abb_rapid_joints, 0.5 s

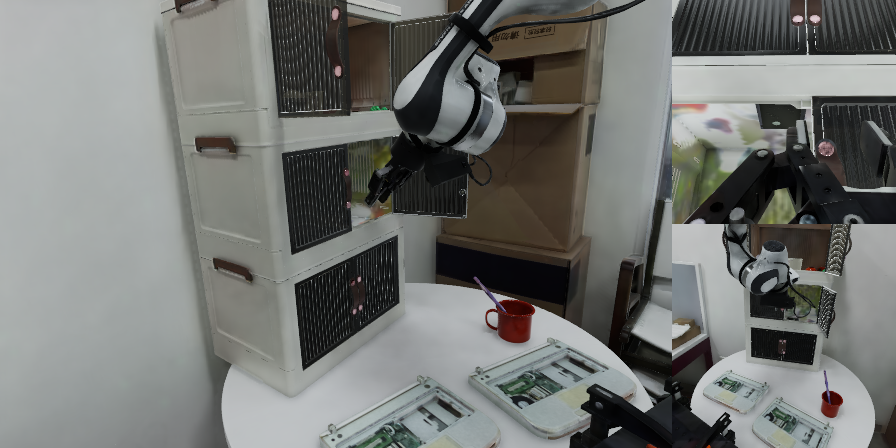R joints -41 32 39 -125 9 188 -38, 702 -22 399, 63 17 -76, -27 96 0, 42. Camera 18 501 580, 82 -50 -26, -53 -84 -6
MoveAbsJ [-40.6,32.2,38.8,-125.1,8.5,188.0,-37.8], vmax, fine, tool0;
g_MoveTo 42.1;

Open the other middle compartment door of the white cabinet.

MoveAbsJ [-45.0,37.1,44.6,-123.8,6.5,192.7,-40.6], vmax, fine, tool0;
g_MoveTo 41.9;
